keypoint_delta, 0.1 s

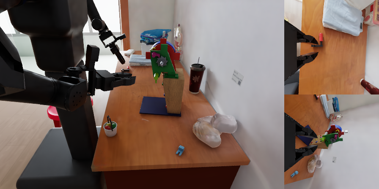R -48 299 637, 80 20 56, 57 0 -82, 29. L -154 462 1288, 48 88 1, 8 -2 -100, 31. Camera 552, 0 51 86, 100 1 0

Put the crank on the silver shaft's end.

R500501500497502502502502495 L498505509496504501492503510
